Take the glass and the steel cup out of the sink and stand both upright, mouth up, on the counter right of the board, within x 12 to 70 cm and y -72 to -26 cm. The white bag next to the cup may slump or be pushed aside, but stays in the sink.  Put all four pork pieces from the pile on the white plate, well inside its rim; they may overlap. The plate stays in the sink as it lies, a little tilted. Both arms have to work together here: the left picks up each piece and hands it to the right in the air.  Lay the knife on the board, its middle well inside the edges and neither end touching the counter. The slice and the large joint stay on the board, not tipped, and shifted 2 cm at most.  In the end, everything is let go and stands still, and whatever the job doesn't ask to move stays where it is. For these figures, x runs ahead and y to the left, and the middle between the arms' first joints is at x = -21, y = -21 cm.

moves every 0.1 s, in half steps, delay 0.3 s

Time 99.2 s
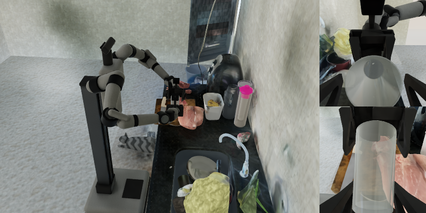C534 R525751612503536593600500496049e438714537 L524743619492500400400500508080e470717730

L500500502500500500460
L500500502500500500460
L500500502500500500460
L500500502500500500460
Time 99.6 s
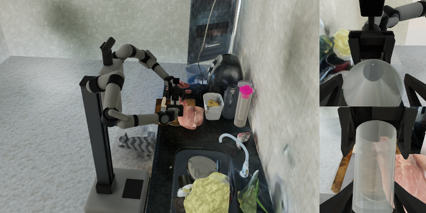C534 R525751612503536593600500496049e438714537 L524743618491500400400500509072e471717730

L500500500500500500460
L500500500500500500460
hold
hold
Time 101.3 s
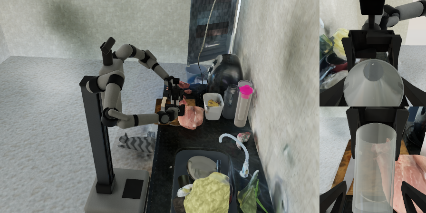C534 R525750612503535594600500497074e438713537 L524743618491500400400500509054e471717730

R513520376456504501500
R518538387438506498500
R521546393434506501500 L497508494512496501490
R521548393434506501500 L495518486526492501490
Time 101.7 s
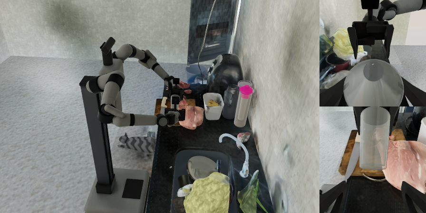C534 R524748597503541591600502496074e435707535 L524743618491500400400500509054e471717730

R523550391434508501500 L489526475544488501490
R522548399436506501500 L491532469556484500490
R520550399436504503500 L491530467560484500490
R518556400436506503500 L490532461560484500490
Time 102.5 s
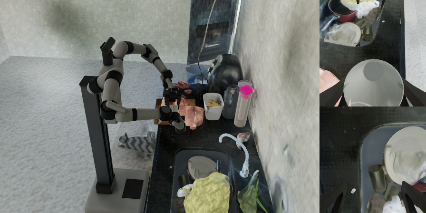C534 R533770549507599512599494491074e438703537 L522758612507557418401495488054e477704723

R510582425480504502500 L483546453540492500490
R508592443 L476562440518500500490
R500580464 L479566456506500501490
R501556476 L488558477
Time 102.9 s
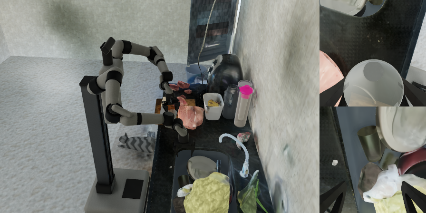C534 R537781530507597478599491490074e444709539 L520766605513586450403500475054e488702705

R505524491 L497542488
R506508499 L503534492
R504498498 L501518492
L499506494
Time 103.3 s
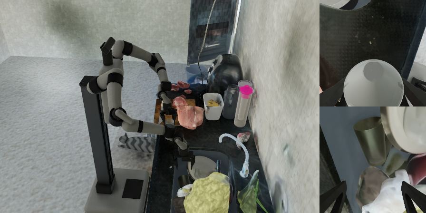C534 R536795523505597478599493489074e446716541 L516779599512589456403501475054e490709694

L497498492
L499498494
L499498494
L499498494
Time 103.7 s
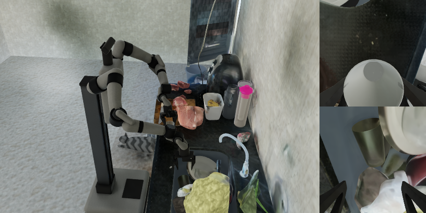C534 R537796523505597478599492489074e447717542 L517782599513589456403502474054e490711694

L500498496
hold
hold
hold
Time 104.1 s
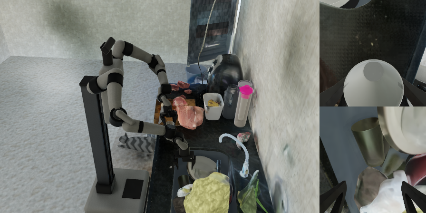C534 R537795523505597478599492489074e447717542 L517782598513589456403502474054e490711694

R504522477498492496490 L500500500500500500530
R509544455495484490490 L500500500500500500530
R506564439493480491494 L500500500500500500526
R500580442493478493500 L500500500500500500507
R501574468498486496500 L497472510
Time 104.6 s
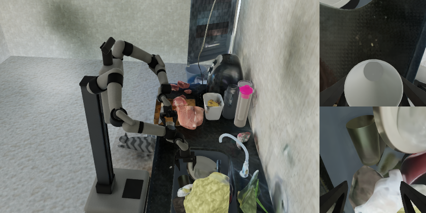C534 R539796522508597477599490493070e447717542 L517781598514589456403502474056e490711694

R501560490500494498500 L494444521
R505552506 L501412552502504500500
R503552508 L518398581506506499500
R497552506 L534418613508510501500
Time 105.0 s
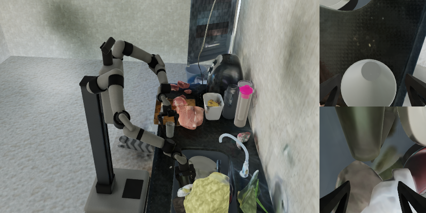C534 R540808508517595473598484506064e451724545 L516781598513588455403501475083e490711694

R492552505 L546442630510516499500
R496542504 L551460645512514499500
R496536504 L549460644510512501500
R501530506 L539466641511492505500
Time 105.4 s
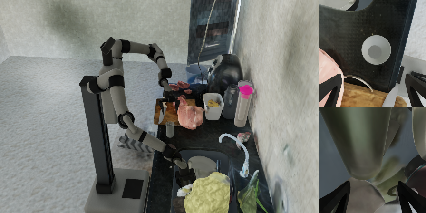C534 R541818508519594474598482508064e456730551 L518761612507589454401500484083e486694708

R499530506 L537474643515468507500
R501518510 L529482642515460510500
R501510512 L527486644515460510500
R497508506 L531486648515458509500
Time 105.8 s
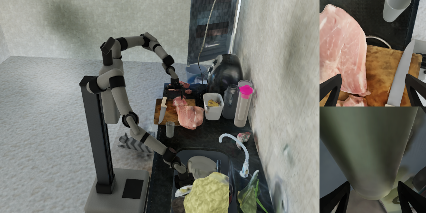C534 R540825507519594473598483507064e461733557 L527754640506592461401500485083e474682721

R496508504 L529486648513458509500
R496508504 L527492644513460511500
R496506502 L529496646515460510500
R496502500 L531506644515462509500
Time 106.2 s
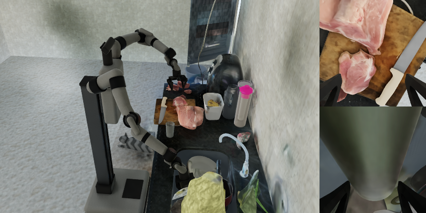C534 R541825508519594473598482507064e463735559 L532752668508596473409496459083e465677728

L533510639513464509500
L531520640511466509500
R501496492 L528532636509468509500
R499498494 L529542628509472509500
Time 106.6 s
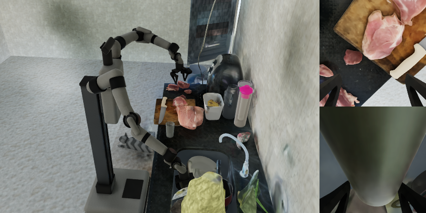C534 R541827510519595475598482508064e463735559 L539752696508598484423496437083e462676730

R500500502 L533546623509472509500
R499504506 L534550613507474507500
R502498498 L533550609507476507500
L528544592507480507500
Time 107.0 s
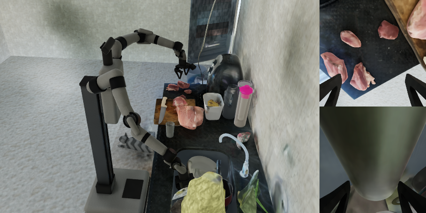C534 R541826508519595474598482507064e463735559 L546758726505600494439498420083e465680730

L521538568505484506500
L516526537500490504500
L510520519500494504500
L505510506
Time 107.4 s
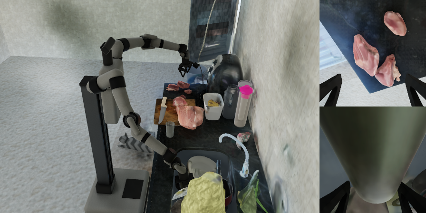C534 R541826508519595474598482507064e463735559 L551765748502600500453501412083e473687725

L502504498
hold
hold
hold
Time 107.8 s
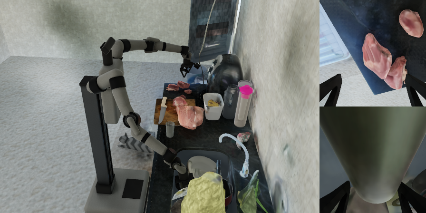C534 R541826508519595474598482507064e463735559 L554769753500600502457502410083e479691721

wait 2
R498500500500500500460
R498500500500500500460
R500500498500500500460
R500500498500500500460
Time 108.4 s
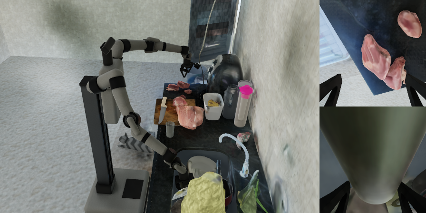C534 R541826509519595474598482507061e463735559 L554769753500600501457501410083e479691721

R498502502500500500460
R502492500492492505490 L494530499500496498500
R501480490483484512490 L490558497500490498500
R501474488476482517490 L483586496498492502500
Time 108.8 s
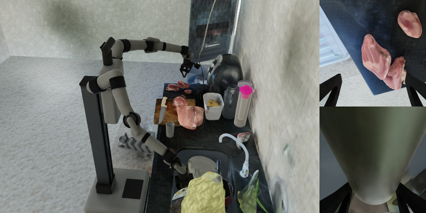C534 R541826508519595474598482507058e463735559 L554769753500600501457501410083e479692721

R502466482472484519490 L484594500500494502500
R504462477474488517490 L492580497
R506458477475490515490 L495566494
R508458481479494510490 L500548498
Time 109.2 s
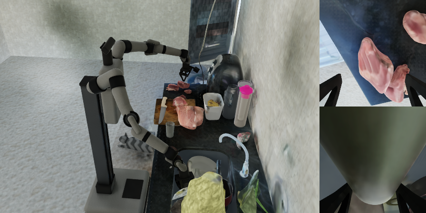C534 R540826510514594468598491518058e462733558 L553778753501600501460501408083e479696721

R510456483483496506490 L500540500
R510454485488498501490 L500524500
R507454487492500501490 L500510498
R507450485494502501490
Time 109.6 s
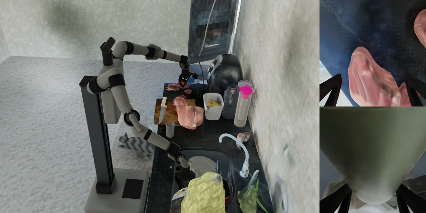C534 R539822508506589455596507526058e463731558 L552792752501600500462500408083e481704720

R507446485 L504498502
R509438487e477476472 L502498502
R507436487
R503442488
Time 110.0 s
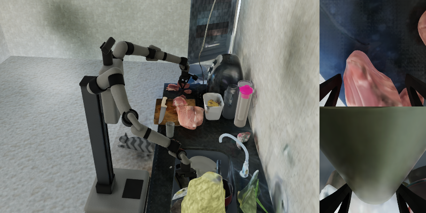C534 R539815508504587451596511527058e460728554 L551795752500600500462500408083e482706719

R499444486
R503438488
R505434489
R503436492507510491490
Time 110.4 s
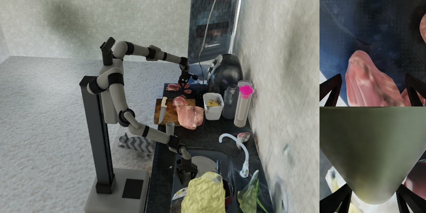C534 R539806508504587451596511527058e456723549 L551795752500600501462501408083e482706719

R499440494519518486490
R491432495530526479490
R489416493540534474490
R473428491541536474490
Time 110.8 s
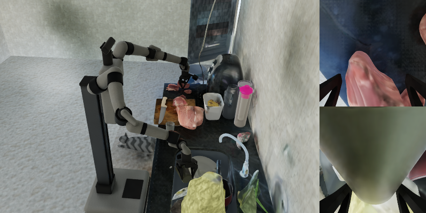C534 R539797509504589455597507524058e452718545 L552795752501600501462501408083e482706719

R463444494542536476490
R458474500544534477490
R460488500544536477490
R462492498544536475490
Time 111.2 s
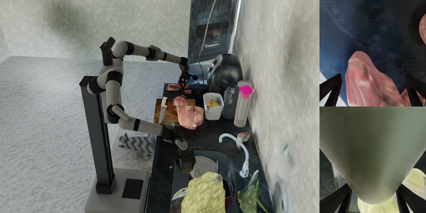C534 R537782511514597482599486501058e443709539 L552795752501600501462501408083e482706719

R462492500544536475490
R454498503544534475490
R451504511544532475490
R449508509544534477490
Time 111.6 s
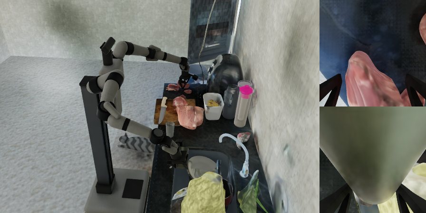C534 R529780513531595511591474468058e433702535 L552795752501600501462501408083e482706719

R453504509544534477490
R457498509546532475490
R457500509546532475490
R458504506544534475490
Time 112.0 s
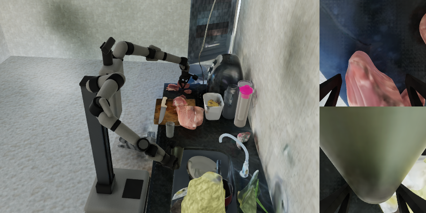C534 R520782516552580531575475438058e426696534 L552795752501600501462501408083e482706719

R460506500544536475490
R464514502536530478490
R464524504530524483490
R478540502517512490490
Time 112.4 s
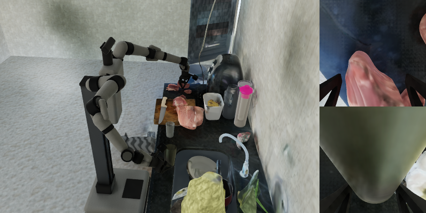C534 R512783520573555541554490417058e423696535 L552795752501600501462501408083e482706719

R490556503
R501550506
R509532505
R506512501
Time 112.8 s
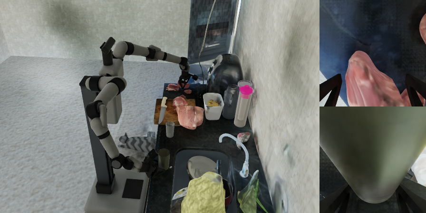C534 R505790520583542537541501409058e423702535 L552795752501600501462501408083e482706719

R506500499
hold
hold
hold
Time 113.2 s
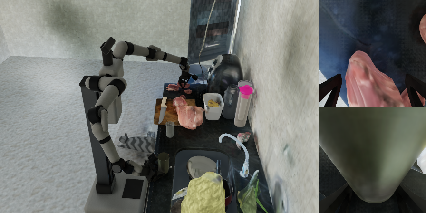C534 R505795520583541538542501409058e423708535 L552795752501600501462501408083e482706719

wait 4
R502502502500500500528 L502500500500500500460
R502500500500500500528 L500500500500498500460
R502500500500500502525 L500500500500500500460
R498502500500500502506 L502500500500500500460
L502500500500500500460
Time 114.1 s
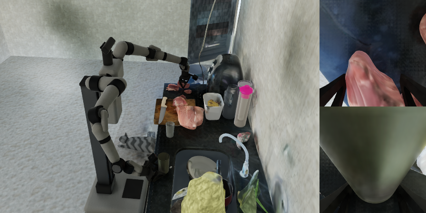C534 R506795520583540538542500409069e423708535 L552795752501600501462501408059e482706719

L500500500500500500460
L500500500500500500460
R474482487 L500470500
R449466477 L500442500
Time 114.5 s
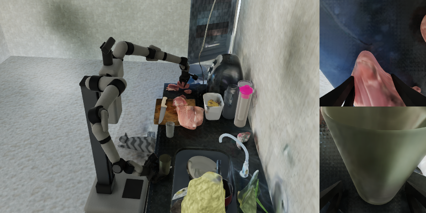C534 R506795521583540539542500409084e423708535 L552795753501600501462501407044e482705719

R446418480 L500400480490502497490
R459382492 L498376462483502494490
R485352510 L493386428469506489490
R507336509493500495500 L486410403456510486490
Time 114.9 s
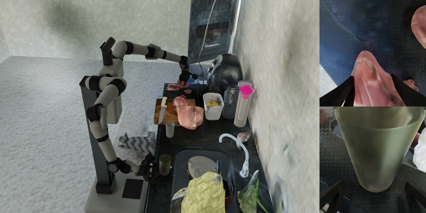C534 R500792518583541538541502409084e422702535 L551789750500600500460499408044e480702721

R527358547511490493500 L477428394452512487490
R532390577530482495500 L475434396452512487490
R545422608544474495500 L479434394454512487490
R551440621548470495500 L483434391454512487490
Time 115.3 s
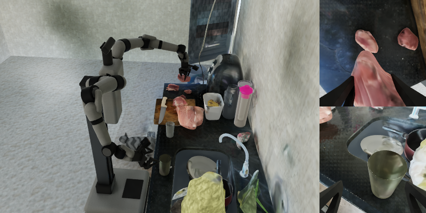C534 R497765522582541540543502410084e418680539 L550769732507596474454479414044e470689730

R556450629546470493500 L486436385452512487490
R558450637545472491500 L488438383450512485490
R552458637541474492500 L488442381446514485490
R550462638537476492500 L488448381446514485490
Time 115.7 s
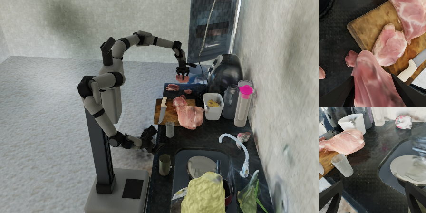C534 R504752543573525563557527423084e415675541 L546756707510580441444456430044e461685736

R547466640536478494500 L488448381444514486490
R545468640534480494500 L487446375444516486490
R545472640532482495500 L487448375444516488490
R545472642530480495500 L488448368442518486490
